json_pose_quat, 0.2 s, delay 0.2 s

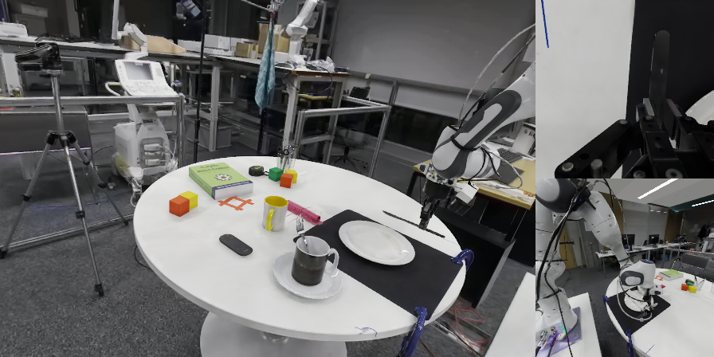R 454 -191 74, 1 1 -100, -12 99 1, 14. Camera 172 851 560, 66 -65 -38, -66 -74 11
{"arm": {"position": [0.454, -0.191, 0.074], "rotation": [0.006, -0.062, 0.998, 0.003], "gripper": 0.014}}

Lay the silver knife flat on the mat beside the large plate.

{"arm": {"position": [0.468, -0.071, 0.092], "rotation": [-0.001, -0.036, 0.999, 0.000], "gripper": 0.000}}
